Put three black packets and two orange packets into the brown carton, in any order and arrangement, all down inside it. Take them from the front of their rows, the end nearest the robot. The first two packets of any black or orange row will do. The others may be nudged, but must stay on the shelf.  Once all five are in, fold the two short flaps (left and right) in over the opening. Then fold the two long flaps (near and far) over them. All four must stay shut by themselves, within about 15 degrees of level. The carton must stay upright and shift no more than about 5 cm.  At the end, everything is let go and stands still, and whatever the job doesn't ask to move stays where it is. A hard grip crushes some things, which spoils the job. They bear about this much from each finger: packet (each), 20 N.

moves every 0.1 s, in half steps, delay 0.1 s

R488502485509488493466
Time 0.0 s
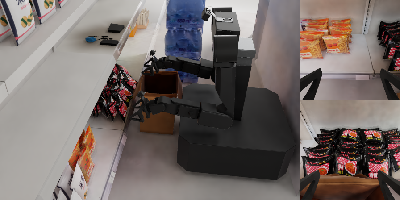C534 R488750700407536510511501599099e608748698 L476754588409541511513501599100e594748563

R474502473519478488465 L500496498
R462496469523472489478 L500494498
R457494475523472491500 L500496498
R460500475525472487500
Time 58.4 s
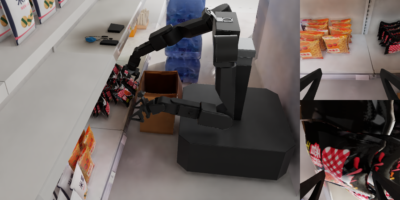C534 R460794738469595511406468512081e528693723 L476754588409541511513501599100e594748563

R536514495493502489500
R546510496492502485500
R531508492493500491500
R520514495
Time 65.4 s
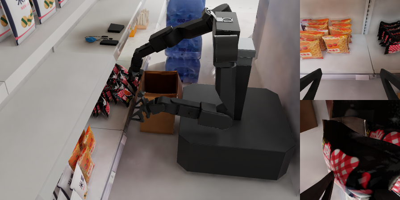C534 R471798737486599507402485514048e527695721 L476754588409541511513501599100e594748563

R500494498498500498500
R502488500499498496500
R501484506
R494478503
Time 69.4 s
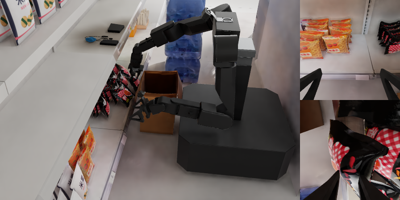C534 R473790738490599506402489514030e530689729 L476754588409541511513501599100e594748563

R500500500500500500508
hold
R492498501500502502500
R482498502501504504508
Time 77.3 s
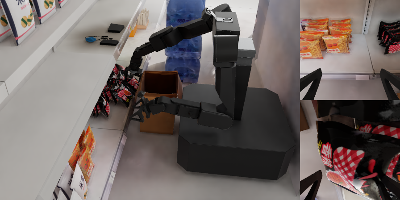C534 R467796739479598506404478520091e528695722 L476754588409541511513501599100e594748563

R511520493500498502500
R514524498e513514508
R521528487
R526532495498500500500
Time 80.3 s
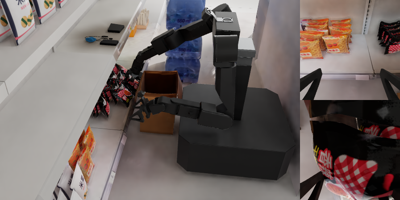C534 R467802739472596509406471518082e531700722 L476754588409541511513501599100e594748563

R487490506501502506500
R485490506503502506500
R484488504
R492490501500500500500
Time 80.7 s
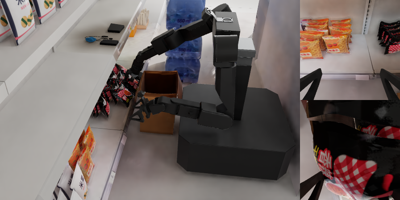C534 R467801739471595509406470518081e531699722 L476754588409541511513501599100e594748563

R499490504500500498500
R504488503499502494500
R508490503499500492500
R506490499497500492500
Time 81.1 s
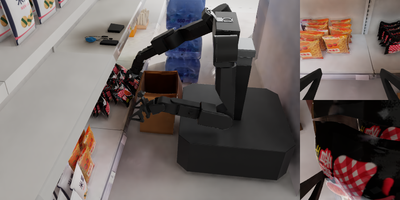C534 R468802738474596508405473518081e531699722 L476754588409541511513501599100e594748563

R505486505499500494507
R497486508
R497486508500500498500
R497484508499502496507
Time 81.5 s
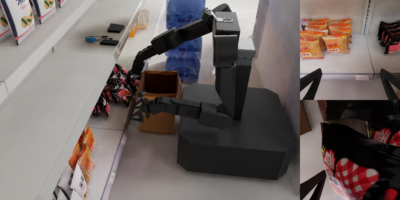C534 R472802737480598505404479519078e531699723 L476754588409541511513501599100e594748563

R496484515
R490482517
R487482512502502502507
R487482510
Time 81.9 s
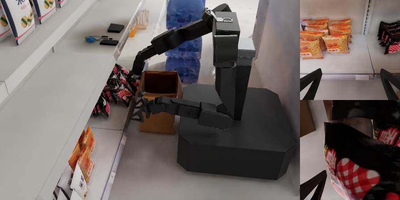C534 R473803737482598506404482519074e531699723 L476754588409541511513501599100e594748563

R487482512502500502500
R487482512502500500507
R487482512
R484480518506502503500
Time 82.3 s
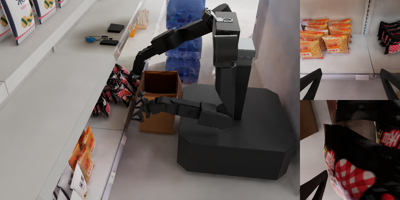C534 R474803737484599505403484519070e530699723 L476754588409541511513501599100e594748563

R479478511504502503507
R482482498
R488488504
R499496506502500500507
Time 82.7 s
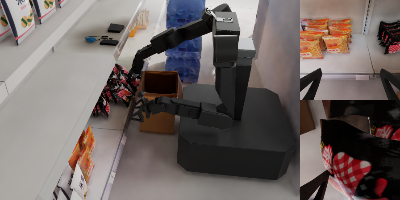C534 R472801738483598506404482519068e530698723 L476754588409541511513501599100e594748563

R503502506
R502502504
R502500504500502500507
hold
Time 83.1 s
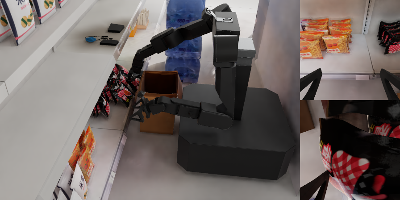C534 R472800739483598507404482519065e530698722 L476754588409541511513501599100e594748563

hold
R499500496498498500507
R499500496
hold
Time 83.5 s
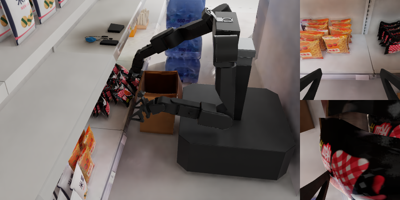C534 R472800739483598506404482519061e530698723 L476754588409541511513501599100e594748563

hold
hold
R496498499501500506500
R492496501501500510507
R494498501498500512500
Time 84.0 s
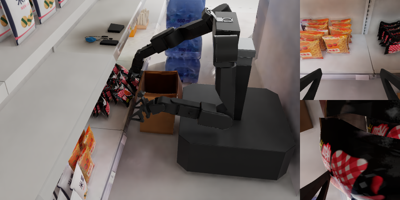C534 R470799738480598508404479519061e531697724 L476754588409541511513501599100e594748563

R500504502499500510500
R506508497499500510507
R506508497501500510500
R506508497499500510500
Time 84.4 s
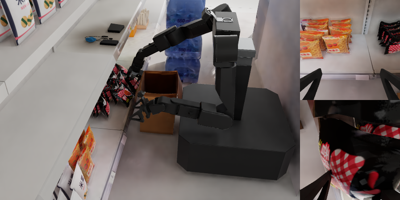C534 R468797739471595509406470518058e534697730 L476754588409541511513501599100e594748563

R502506500499500510500
R502504500499502510500
R498504500500502512500
R500504500499500508500
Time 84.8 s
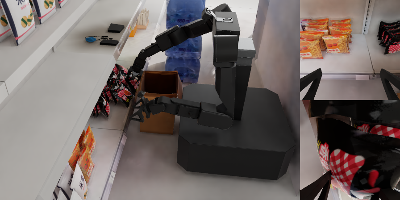C534 R467797739464593509409463517057e538698734 L476754588409541511513501599100e594748563

R502506500
R500506498
R502506500
R502506500
R502506498
R502506500
R502506500
R506506499498502498514
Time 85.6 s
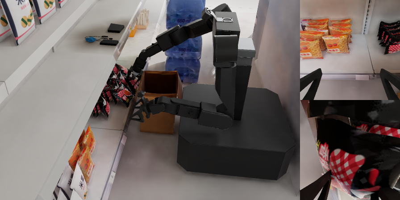C534 R467797739463592509409462517057e539698735 L476754588409541511513501599100e594748563

R510506499498502496513
R514508500499502492508
R514506498497502492500
R514506500499502492500
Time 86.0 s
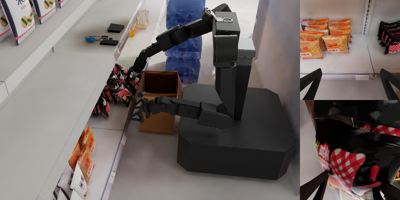C534 R468797739466594508408465518069e539698735 L476754588409541511513501599100e594748563

R515504504499502490500
R512502502498502488500
R509498507498502486500
R506496503498502484500
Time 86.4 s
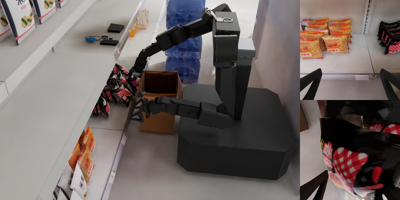C534 R472798738474597506405474518070e537697734 L476754588409541511513501599100e594748563

R506498503500502482500
R509500505500502482500
R509500509502502482500
R506500513503504490500
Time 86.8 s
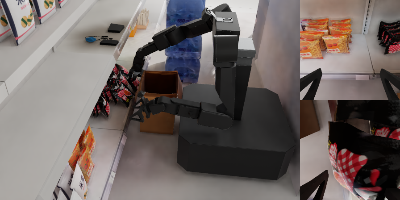C534 R475798737487599502403487518070e533696729 L476754588409541511513501599100e594748563

R500498516504504498500
R502500514
R502500514
R502500514
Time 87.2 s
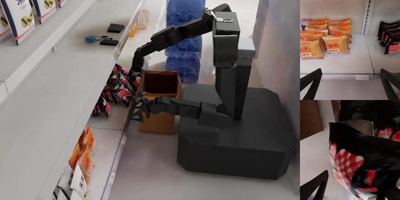C534 R475798737488599502403488519070e531696726 L476754588409541511513501599100e594748563

R502500514
R501498508
hold
hold
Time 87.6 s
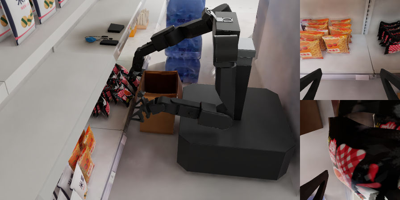C534 R475798739488599504403488520070e531696726 L476754588409541511513501599100e594748563

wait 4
R499510496500500502495
R501520496502500504495
R508528497502500502495
R515536494502500500495
R522538495502500498495
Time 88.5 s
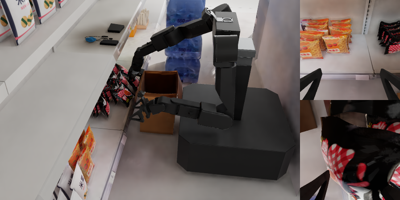C534 R472798739483598505403483519062e530696725 L476754588409541511513501599100e594748563

R526534497501500496495
R524526499501502494495
R520522497501500494495
R516516500501500496495
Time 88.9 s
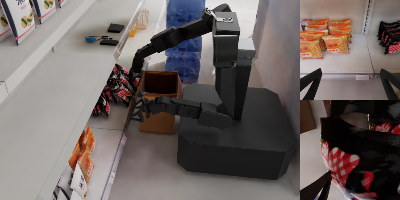C534 R473800739484599505403483519055e530697724 L476754588409541511513501599100e594748563

R512512500502500498495
R508508499500500498495
R504504498500500500495
R498502500500500502495
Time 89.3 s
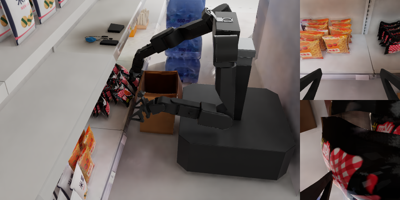C534 R473800739485599506403484519051e530697723 L476754588409541511513501599100e594748563

R496500499500500502495
R494500499500500502507
R494500501
R494504501501500504500
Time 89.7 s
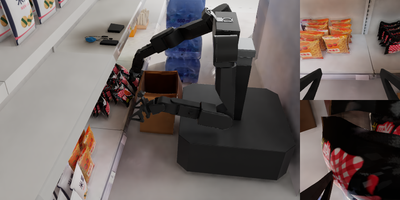C534 R473800739484599506403483519050e530697723 L476754588409541511513501599100e594748563

R494504499
R494504499
R494502499
R496502499
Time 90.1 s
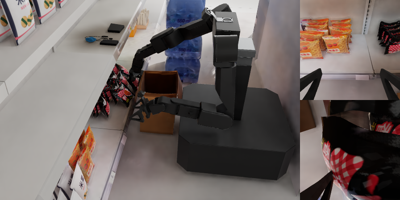C534 R473800739484598506403483519050e530697723 L476754588409541511513501599100e594748563

R496502497
R494502499
R494502501
R494502499
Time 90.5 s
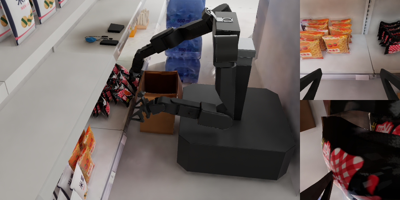C534 R472800739484598507403483519050e530697722 L476754588409541511513501599100e594748563

R496502499
R496502499
R496502499
R496502499
R496502499
R498500500
R500498502
hold
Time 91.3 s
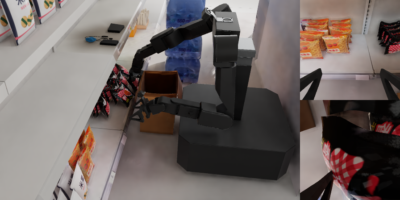C534 R472800739484598508403483518050e530697723 L476754588409541511513501599100e594748563

hold
hold
hold
R504502498
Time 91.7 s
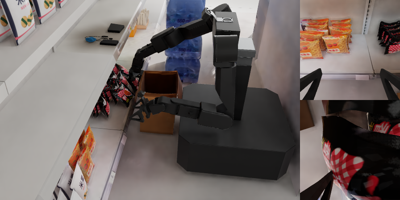C534 R472799739482598508403481518050e530697724 L476754588409541511513501599100e594748563

R504504498
R506504497
R506504499
R506504499
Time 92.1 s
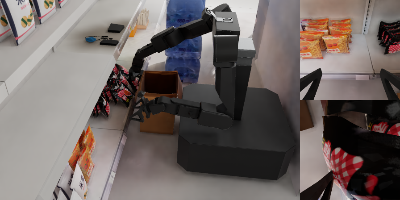C534 R472799739482598507404481518050e531697725 L476754588409541511513501599100e594748563

R504504499
R504504499
R504504501
R504504501
R504504501
R504504501
R504504501
R504504501
R504502501
R504502501
R502502498
hold
R502502500500500500506
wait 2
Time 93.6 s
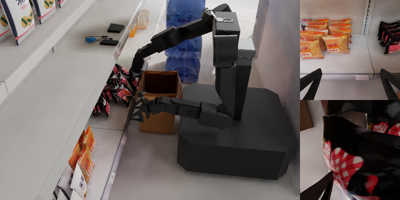C534 R472799739482598507404481518049e531697725 L476754588409541511513501599100e594748563

hold
R502498498
R502496498
R502492500
R502490500
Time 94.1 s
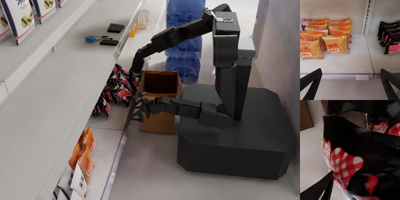C534 R472799739482598508404481519049e531697726 L476754588409541511513501599100e594748563

R498484498
R490478499
R483470496
R480464499
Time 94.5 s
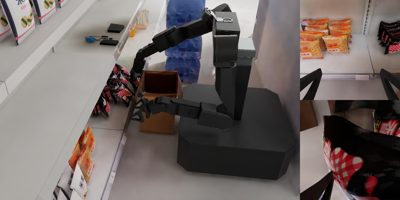C534 R475800739484598508403483519049e533697728 L476754588409541511513501599100e594748563

R478460499
R476456501
R475454497499500506500
R473452497499500506500
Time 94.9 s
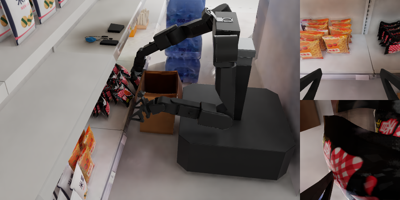C534 R476797739485599508403484519049e535696732 L476754588409541511513501599100e594748563

R471458498497498506500
R469464498499498508500
R468464502501500508500
R468466500499500508500
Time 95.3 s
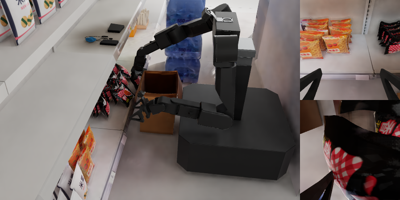C534 R477796739486599508403485519048e536695734 L476754588409541511513501599100e594748563

R468466502499500508500
R470468504499500506500
R474472503499500506500
R484482504
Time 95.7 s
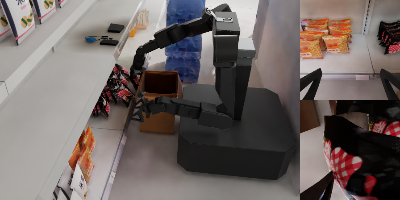C534 R473792739483598507404482519048e536694734 L476754588409541511513501599100e594748563

R498496500
hold
hold
hold
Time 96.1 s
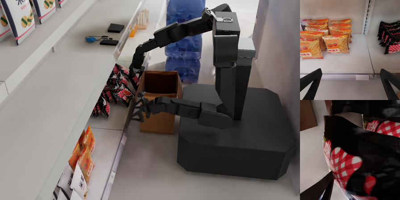C534 R473792739482598507404481519048e536693735 L476754588409541511513501599100e594748563

R498484498
R498470498
R492454501
R488446500501498504500
R488426483502494512500
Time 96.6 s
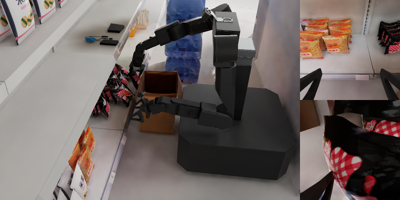C534 R473787739483598507404482520048e539691739 L476754588409541511513501599100e594748563

R492408467501492520500
R496398456499488522500
R504404449499488520500
R506412439496488513500
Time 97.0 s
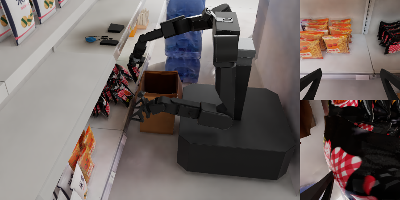C534 R472766735470595509406469517048e548685750 L476754588409541511513501599100e594748563

R512416434497488506500
R516424433498492496500
R515418430497494490500e496492501
R514430438497496490500e494496497
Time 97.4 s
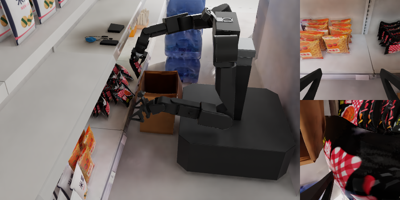C534 R477751724475597507404474514048e552682754 L476754588409541511513501599100e594748563

R522450437495496491500
R523472447499494492500
R532484452499494492500
R550494451498496488500
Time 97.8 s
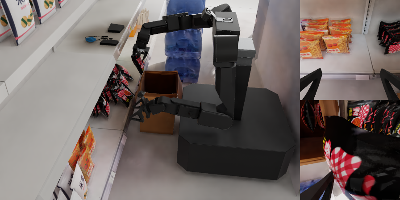C534 R482744716481598504403480515048e552681754 L476754588409541511513501599100e594748563

R553500457499494490500
R562506464498496488500
R571510469500498486500e509482511
R572518467500496486500e505478509
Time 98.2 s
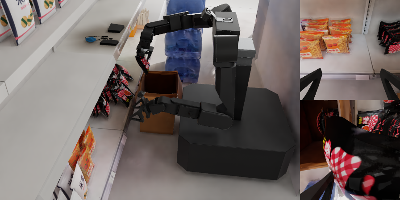C534 R492742706489599501402489516048e553680755 L476754588409541511513501599100e594748563

R570510467502494486500
R560494462501496490500
R558498462499496490500
R566506463498496488500e494474503
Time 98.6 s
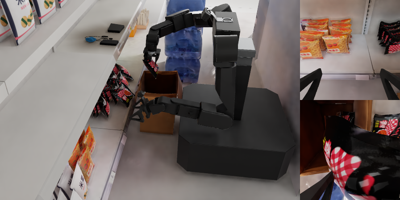C534 R504742699497600500401497514048e554678757 L476754588409541511513501599100e594748563

R572508465498496486500e492470503
R567500471502494488500
R560502466501496490500
R570510463498496486500e489488495
